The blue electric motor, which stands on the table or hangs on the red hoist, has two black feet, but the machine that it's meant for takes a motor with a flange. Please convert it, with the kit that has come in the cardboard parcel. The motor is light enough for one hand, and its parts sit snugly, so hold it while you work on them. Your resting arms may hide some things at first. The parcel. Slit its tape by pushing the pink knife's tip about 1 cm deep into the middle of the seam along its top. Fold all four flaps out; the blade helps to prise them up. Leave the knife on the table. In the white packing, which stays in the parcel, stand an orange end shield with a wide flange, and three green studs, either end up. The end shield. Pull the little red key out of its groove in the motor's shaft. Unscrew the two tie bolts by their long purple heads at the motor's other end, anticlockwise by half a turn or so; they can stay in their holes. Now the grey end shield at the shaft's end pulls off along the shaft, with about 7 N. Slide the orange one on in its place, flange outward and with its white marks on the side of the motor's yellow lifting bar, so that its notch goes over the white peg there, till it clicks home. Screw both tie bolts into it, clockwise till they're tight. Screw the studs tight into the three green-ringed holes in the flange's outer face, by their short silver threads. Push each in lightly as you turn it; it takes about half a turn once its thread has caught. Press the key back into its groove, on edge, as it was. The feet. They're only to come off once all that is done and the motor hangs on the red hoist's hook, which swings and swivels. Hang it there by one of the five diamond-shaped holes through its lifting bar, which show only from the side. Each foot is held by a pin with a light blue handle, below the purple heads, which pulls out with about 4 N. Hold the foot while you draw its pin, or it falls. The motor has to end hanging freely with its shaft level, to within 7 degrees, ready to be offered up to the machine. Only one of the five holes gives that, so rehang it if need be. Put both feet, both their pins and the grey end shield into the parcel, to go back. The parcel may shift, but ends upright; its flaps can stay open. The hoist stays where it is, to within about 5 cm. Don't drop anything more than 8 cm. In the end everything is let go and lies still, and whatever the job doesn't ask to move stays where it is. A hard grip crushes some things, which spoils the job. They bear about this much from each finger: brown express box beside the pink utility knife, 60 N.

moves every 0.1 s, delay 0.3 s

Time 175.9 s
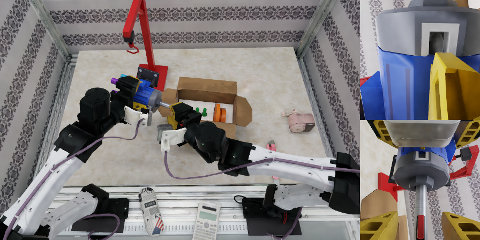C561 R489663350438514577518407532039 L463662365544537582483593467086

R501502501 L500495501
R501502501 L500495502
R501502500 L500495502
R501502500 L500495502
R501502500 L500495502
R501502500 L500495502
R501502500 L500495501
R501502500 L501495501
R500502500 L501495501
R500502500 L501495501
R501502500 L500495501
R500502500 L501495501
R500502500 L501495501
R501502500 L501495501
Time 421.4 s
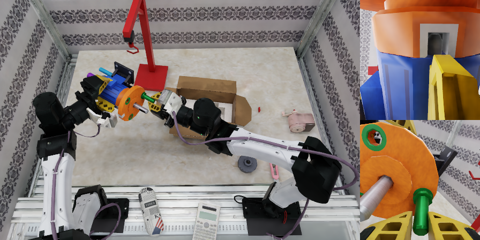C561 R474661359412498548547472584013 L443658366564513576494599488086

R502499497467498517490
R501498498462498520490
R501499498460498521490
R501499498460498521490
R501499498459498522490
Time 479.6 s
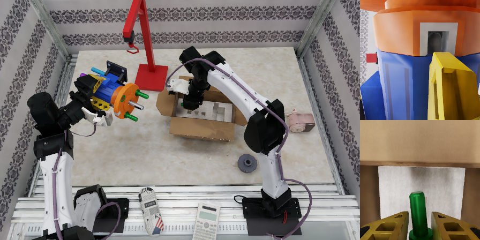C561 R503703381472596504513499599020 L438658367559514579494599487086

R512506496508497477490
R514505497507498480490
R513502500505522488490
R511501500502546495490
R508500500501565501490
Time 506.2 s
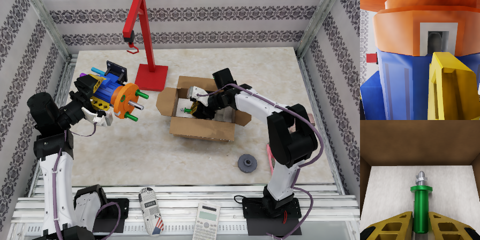C561 R506714380426566509515502599012 L438658367559514580494599487086

R497477504505500504500
R496477504505499504500
R496478504505499505500
R495480504505499505500
R495483504504499504500
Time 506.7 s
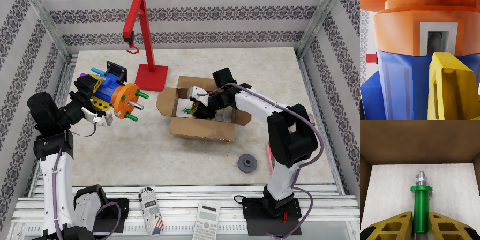C561 R507714379427568509515503599012 L438658367559514580494599487086

R495489503503499504500
R496494502502499503500
R497498500
R497498500
R497498500
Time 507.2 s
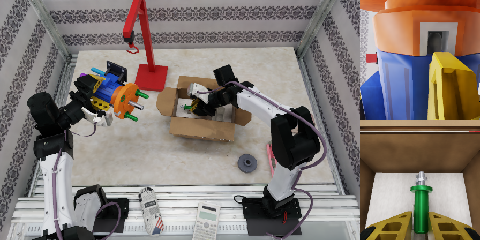C561 R506710380426566511515500599012 L438658367559514580494599487086

hold
hold
hold
R501502499
R501503499
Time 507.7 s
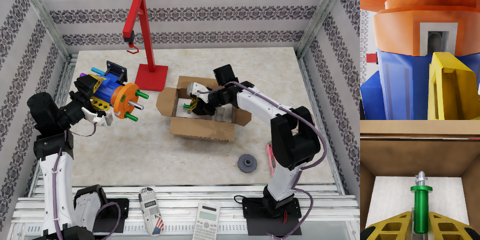C561 R506709381424564512514499599012 L438658367559514580494599487086

R501504498
R501504498
R501503498
R501503499
R501502499
R501502499
R501498499
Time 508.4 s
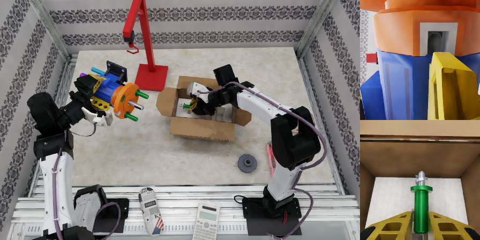C561 R506708381424564512514498599013 L438658367559514580494599487086

R501493499
R501482499
R501472499
R498460497500501501500
R495452496501503504500
R487451485501506508500
R479453476501508511500
R470464469501508512500
R467477472501510511500
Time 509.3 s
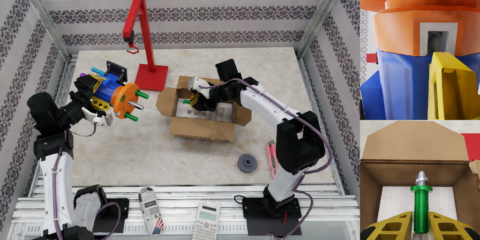C561 R505698380422561515516497599013 L438658367559514580494599487086

R468485480502512510500
R478490495503512507500
R477489497504512508500
R474486496506513509500
R468487487506513509500
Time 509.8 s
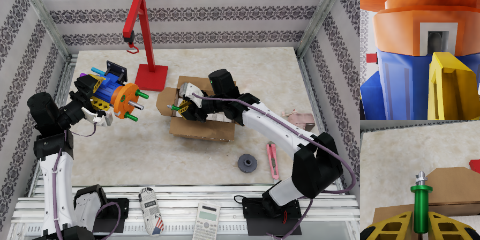C561 R494687364415551517520501598013 L438658367559514580494599487086

R475486493506511508500
R475485498507513510500
R472486499507515511500
R468489495507515511500
R472487496507512510500
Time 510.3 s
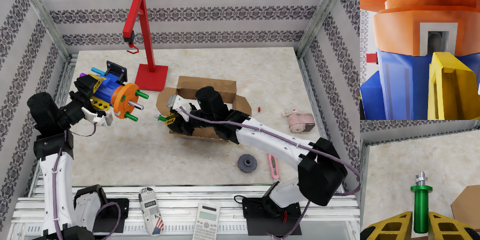C561 R484686354413544522525502597013 L438658367559514580494599487086

R476489506507514511500
R479494512506515510500
R478500512505515509500
R478502508504512507500
R482501510504511507500
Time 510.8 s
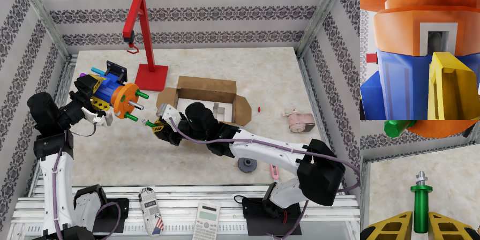C561 R474683348411533530532501595013 L438658367559514580494599487086

R486499512504511506500
R490500512503510505500
R491502511503509504500
R490503511503509504500
R488504510503509504500
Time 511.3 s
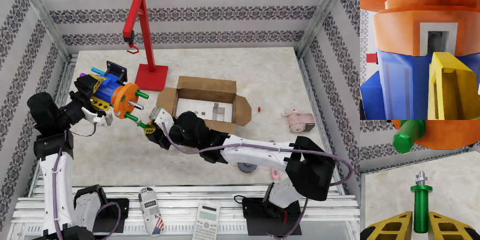C561 R468684346411527537538501592013 L438658367559514580494599487086

R487506510502508504500
R490504510502508503500
R493502511503507503500
R495500510503507503500
R495500510503506503500
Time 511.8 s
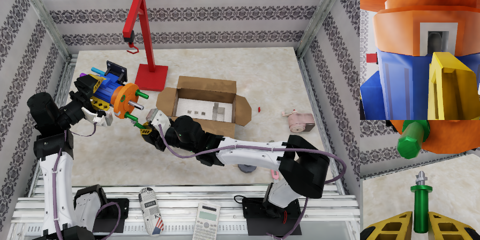C561 R465684346411524540541501591013 L438658367559514580494599487086

R496502509502506502500
R496504509502506501500
R497504508501505500500
R498500506501504501500
R499496504
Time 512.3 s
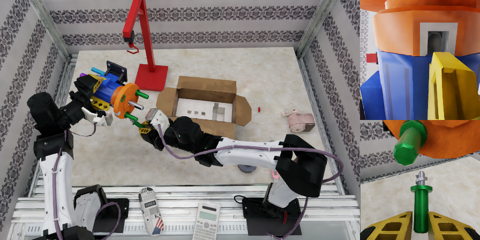C561 R464684347412521542543501590013 L438658367559514580494599487086

R499495502
R499496500
R499498500
hold
hold
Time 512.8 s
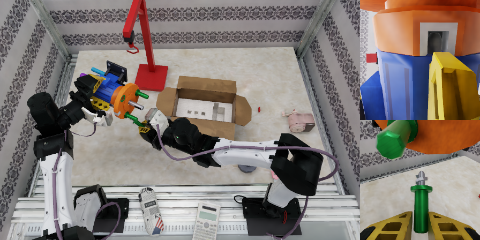C561 R464685349414520546547501588013 L438658367559514580494599487086

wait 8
R499498500
R500497501501500501500
R500495502
R501494503501500502500
R501492504502501503500
R502491506502501504500
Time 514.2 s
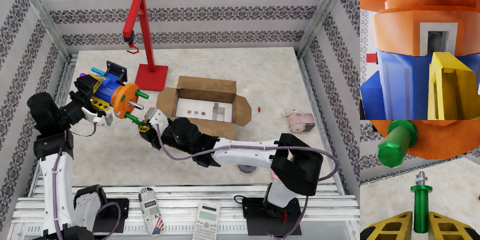C561 R463684349414520546547501588013 L438658367559514580494599487086

R502489507502501504500
R502489507503501505500
R501489505503501505500 L499500500
R501489505503501505500 L498500500500499500490
R502490504502501504500 L497500501
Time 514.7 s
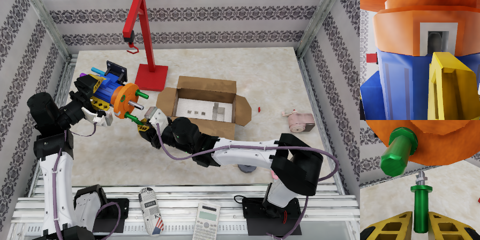C561 R463682349413517546547501588013 L438658367559514580494599487086

R502491505502501504500 L497500501
R502490505502501504500 L496500501500498500490
R502488505503501505500 L496500501
R502487505503501505500 L496500501
R502486505503501505500 L496500501
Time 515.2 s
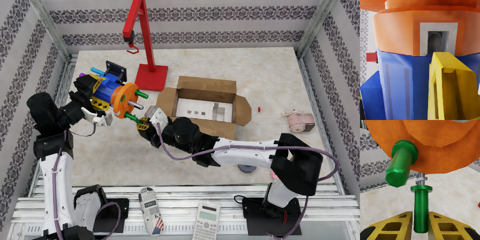C561 R462680350413514547547501588013 L438658367559514580494599487086

R502486505503501505500 L497500501
R502486505503501505500
R502486504503501505500
R502486504503501505500
R502486505503501505500
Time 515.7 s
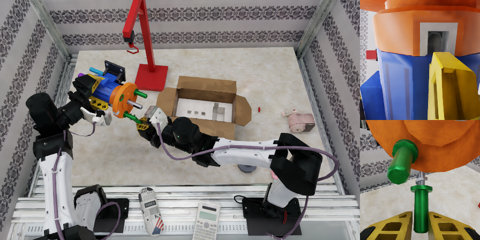C561 R462680350413514547547501588013 L437658367557514581494599487086

R502487504503501505500
R502487504503501505500
R502487504502501505500
R502488503502501504500
R502489503502501504500
R502490502502501503500 L501502500
R502491502502501503500 L501502500
R502492502502501503500 L501503500
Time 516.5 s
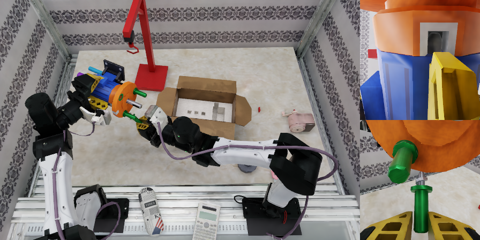C561 R462680350412512546547501588013 L437657367557513581495599488086

R502492501 L501503499
R502493501 L501503499
R502494501 L501504499
R502495501 L501504500
R502496501 L500504500
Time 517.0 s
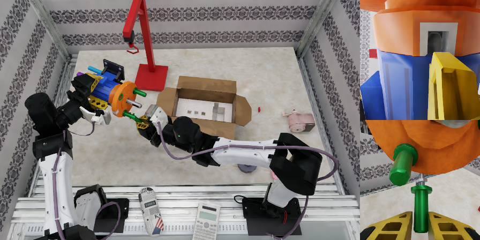C561 R462679350412511547547501588013 L437657367557513581494599488086

R502497501 L500504500
R502498501 L499504500
R502499501 L500503500
R502500501 L500503500
L500503500
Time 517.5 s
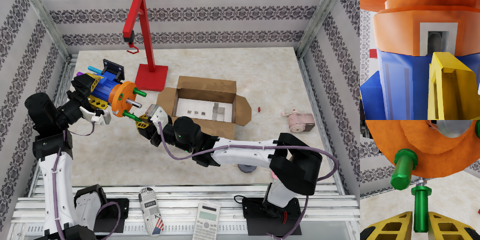C561 R462678350412509547547501588013 L437657367557513581494599488086

hold
R502501501
R501501501
hold
hold
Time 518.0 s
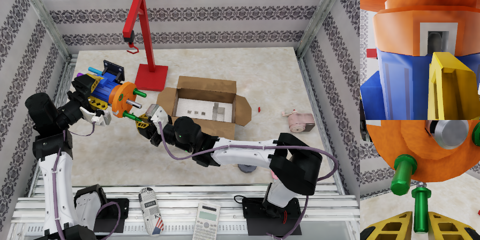C561 R462677350412508547547501588013 L436658367557514581494599487086

R501502501
R501503500
R500503500
R500504500
R500504500
R500505500
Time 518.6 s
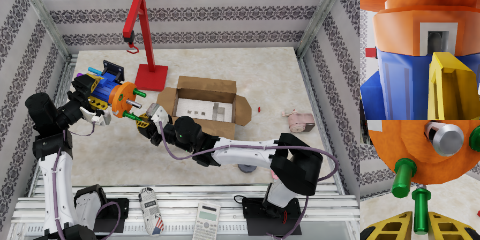C561 R462676350412507547547501588013 L436658367556515581494599487086

R500505500
R499505500
R499505499
R498505498499498498500
R498505497499498498500 L501498499
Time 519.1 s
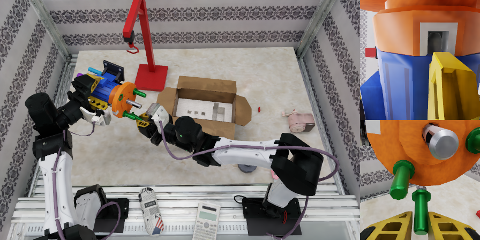C561 R463676351413507548548501588013 L436658367557515581494599486086

R498505497499498498500
R498504497499498498500
R498503497499498499500
R498501497500498500500
R498498497
R498496497501498502500
R498494498501498502500
R498492498501498503500
R498490498502498504500
R498489498502498505500
R498488498502498505500
R498488498502498505500
R498488498502498505500
R498488498502498505500
R498488498502498505500
R498488499502498505500
R499489499502499505500
R498489499502499505500
R498490499502499504500
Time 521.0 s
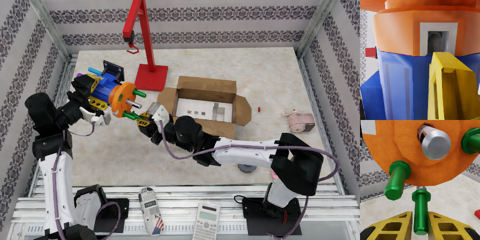C561 R463676351413507549549501587013 L436658367557515581494599486086

R498490499502499504500
R498491499502499503500
R498492499501499503500
R498494498 L501502500
R499495499 L501503500
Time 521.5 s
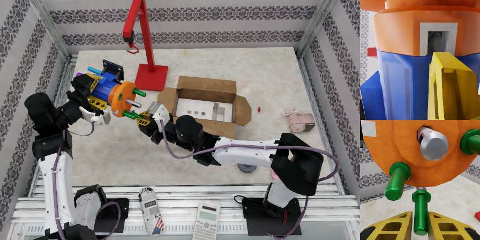C561 R463675352413505549549501587013 L436657367557514581495599487086

R499496499 L501503500
R499497498 L501503500
R498498498 L501503500
R498499498 L501503499
R498500498 L501503499
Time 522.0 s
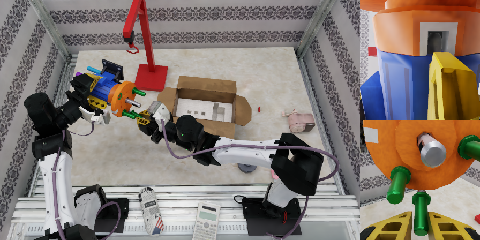C561 R463673352413503549549501587013 L436657367556513582495599487086

R498501498 L502503499
R498502498 L502503499
R498504498 L502503499
R498505498 L502503499
R498506499499500497500 L502503499
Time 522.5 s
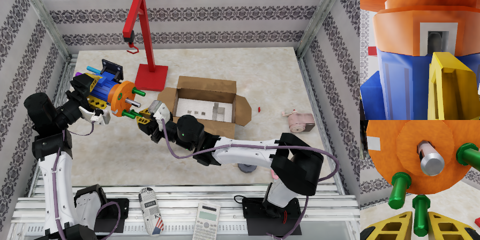C561 R463672352413500549549501587013 L436657367556513582494599488086

R499507499499500497500 L502502500
R499507500499500497500
R499507500499500497500
R499507500499500497500 L500501500499499499490
R499507500499500497500 L499501500
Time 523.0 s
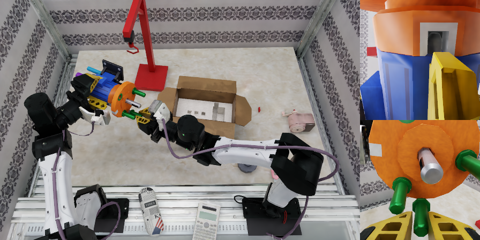C561 R463671352412499548548501588013 L436658367556514582494599487086

R499507500499500497500 L497501500500498499490
R500507500499500497500 L495501501
R499508500499500497500 L493501501500497499490
R500508500498500497500 L491501501500496499490
R500509501498500496500 L490501501500496499490
R500510501498501496500 L490501502500496499490
R500511501498501496500 L491501503500496499490
R500511501498501496500 L492501503500496499490
R501511502498501496500 L492501503500497499490
R501511502498501496500 L492501503500496499490
R501511501498501496500 L492501503500496499490
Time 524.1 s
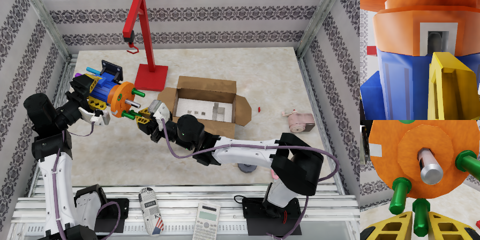C561 R463671351412499548548501588013 L435658367556514582494599487086

R501511501498501496500 L493501503500497499490
R501512501498501496500 L494501502
R501512502498501496500 L495500502
R501511501498501496500 L496499502
R501510501498501497500 L497497502
R501509501499501497500 L497496502
R501508501 L498496502
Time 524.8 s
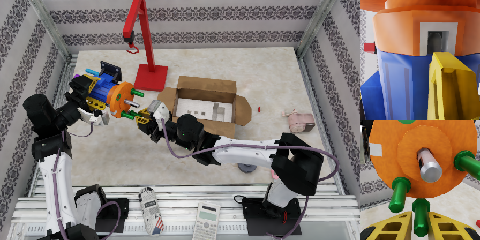C561 R463671351412500548548501588013 L434659367555515582496599485086

R501507501 L498496502
R501507500 L498496502
R501505501 L498496502
R501504501 L498496502
R501504501 L498497502
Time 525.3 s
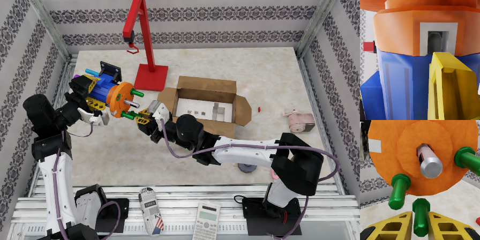C561 R463672351412502548548501588013 L434659367555515582496599485086

R501503500 L498498501
R501503501 L499499501
R501503501
R501503500
R501503500
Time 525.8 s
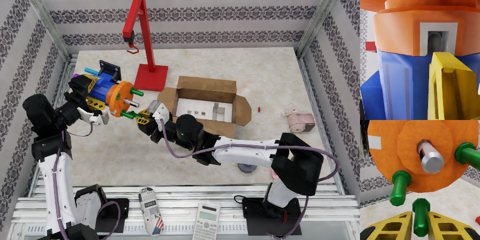C561 R463673352412503548548501588013 L434658367554514583495599487086

R500503500
R501503500
R500503499
R500503500
R500503500
R504503498
R507502496
R514500493499499498500
R520492491499499498500
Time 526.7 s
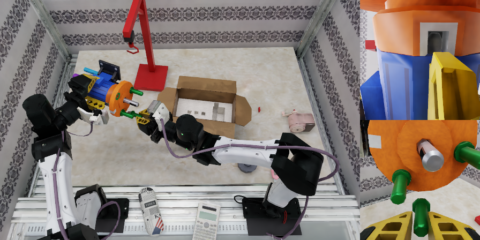C561 R463673352413503548548501588013 L434658367553514583495599487086

R524486491498497493500
R524486493497496488500
R525495500495494482500
R525501505493493478500 L501499500
R527501509493492476500 L504499499500501500490
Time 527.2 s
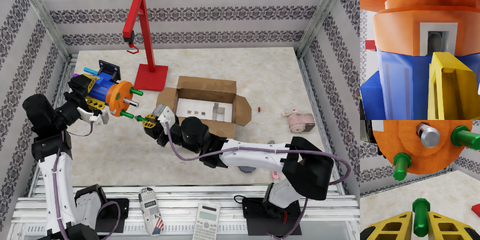C561 R469675349413510548548500587013 L434658367553514583495599487086

R530502508492490475500 L506499499500502500490
R535504509492490475500 L507499499500503500490
R538506510491489475500 L510499498500504500490
R539509510490489475500 L510499498500504500490
R537511510490488476500 L510499498500504500490
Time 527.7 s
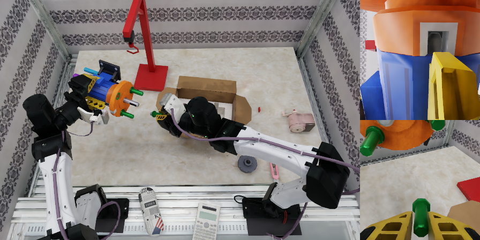C561 R480677356419537545546493588013 L434658367554514583495599487086

R525514503490489481500 L508499498500503500490
R525521503489489480500 L506499499
R527521505489489480500 L505499499
R522512506491491485500 L504499499
R526513508491492484500 L502499499
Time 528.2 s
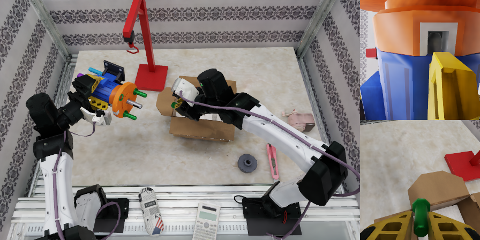C561 R495678365431562538539487591013 L437658367557514581495599487086

R527515508490491481500
R520511505491492486500
R523516506490493484500
R526519504489493482500
R521514505491495485500
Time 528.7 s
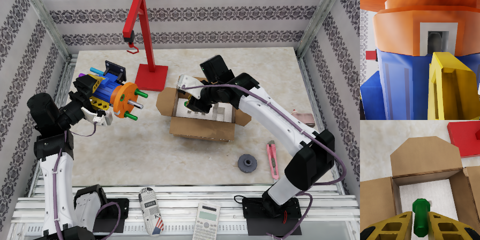C561 R504684372445578529530486594013 L438658367557514581495599487086

R522516505491496483500
R521517501491496483500
R519515503492496483500
R516513500493498487500
R515512497492499488500
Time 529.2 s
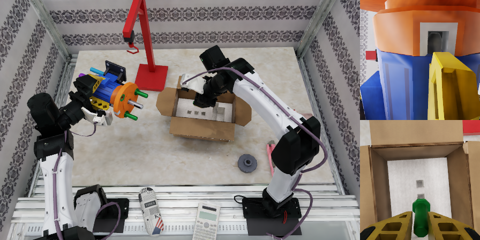C561 R511689376460589520522488597013 L438658367557514581495599487086

R513510497493499489500
R511510498493499489500
R511512497493499489500
R510511496493499490500
R509511495493499490500
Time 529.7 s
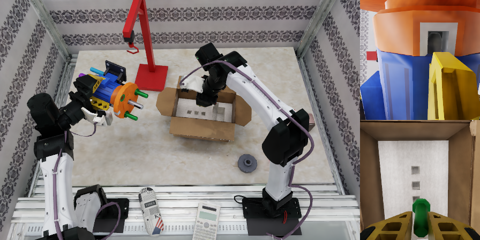C561 R514693379472595516517489598013 L438658367557514581494599487086

R508510495493498490500
R506508494493499492500
R506506493494499494500
R505504492494500496500
R504502492495500497500
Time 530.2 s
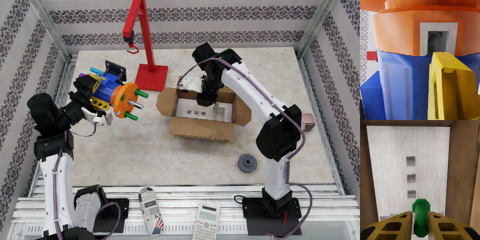C561 R516696380480597514516489598013 L438658367557514581494599487086

R503502492495500498500
R502502492495500498500
R502502493495500498500
R501502495496500498500
R501502496
